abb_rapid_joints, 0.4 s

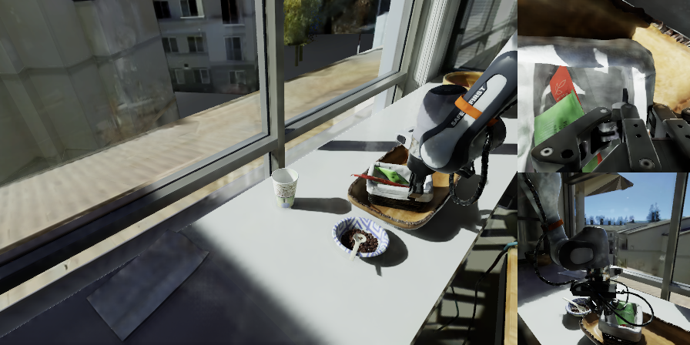R joints -8 9 -24 -151 -5 166 -42, 371 -256 81, 3 -12 -99, -24 96 -13, 11. Camera 317 548 661, 51 -65 -56, -81 -58 -6
MoveAbsJ [-8.5,9.4,-24.2,-151.2,-5.1,165.6,-41.7], vmax, fine, tool0;
g_MoveTo 10.9;

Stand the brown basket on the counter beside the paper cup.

MoveAbsJ [-6.8,-6.5,-26.1,-150.8,-16.1,149.9,-33.7], vmax, fine, tool0;
g_MoveTo 0.5;
